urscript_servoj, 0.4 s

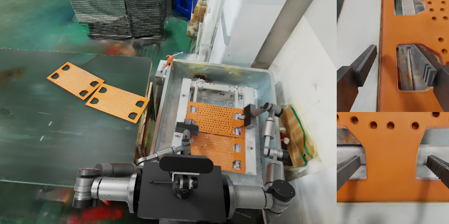R joints 157 -64 -99 -31 32 93 -101, 571 -460 -9, 15 19 -97, 99 -11 13, 77. L joints -110 -127 146 -39 56 57 -77, 564 -76 0, 80 -11 -58, -14 -99 -1, 41. Camera -111 50 1177, 53 2 -85, 5 -100 1
servoj([2.7397, -1.1216, -1.7228, -0.5413, 0.5517, 1.6309, -1.7562]) # right
rq_move(40) # right
servoj([-1.9154, -2.2251, 2.5527, -0.6765, 0.9701, 1.0023, -1.3440]) # left
rq_move(141) # left

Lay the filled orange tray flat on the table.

servoj([2.7385, -1.0974, -1.6983, -0.6647, 0.5728, 1.7580, -1.7163]) # right
rq_move(38) # right
servoj([-1.8661, -2.2063, 2.5682, -0.8848, 0.9052, 1.0941, -1.1523]) # left
rq_move(138) # left
